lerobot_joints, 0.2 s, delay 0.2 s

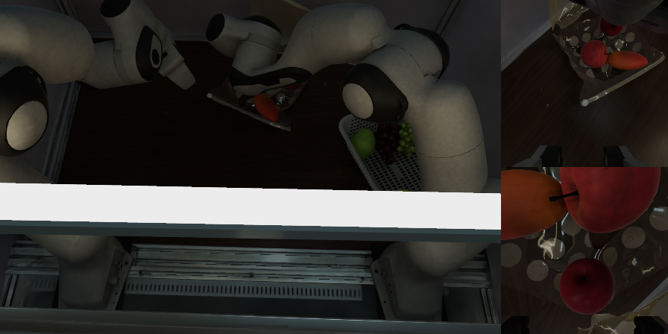R joints 36 40 7 -92 -43 110 7, 543 -52 123, 23 -57 -79, 96 26 9, 68. L joints -31 -8 7 -149 -27 158 100, 445 207 236, 22 -30 -93, -81 -59 0, 27. Camera -298 19 1150, 45 -1 -89, 3 -100 2
{"right_j1.pos": 35.6, "right_j2.pos": 40.5, "right_j3.pos": 7.4, "right_j4.pos": -92.2, "right_j5.pos": -43.4, "right_j6.pos": 110.1, "right_j7.pos": 7.1, "right_grip.pos": 88, "left_j1.pos": -31.1, "left_j2.pos": -8.1, "left_j3.pos": 7.5, "left_j4.pos": -149.2, "left_j5.pos": -27.4, "left_j6.pos": 157.9, "left_j7.pos": 99.6, "left_grip.pos": 35}

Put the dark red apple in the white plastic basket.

{"right_j1.pos": 35.8, "right_j2.pos": 41.5, "right_j3.pos": 7.5, "right_j4.pos": -91.0, "right_j5.pos": -43.3, "right_j6.pos": 109.9, "right_j7.pos": 7.3, "right_grip.pos": 88, "left_j1.pos": -31.1, "left_j2.pos": -8.1, "left_j3.pos": 7.5, "left_j4.pos": -149.2, "left_j5.pos": -27.4, "left_j6.pos": 157.9, "left_j7.pos": 99.6, "left_grip.pos": 35}
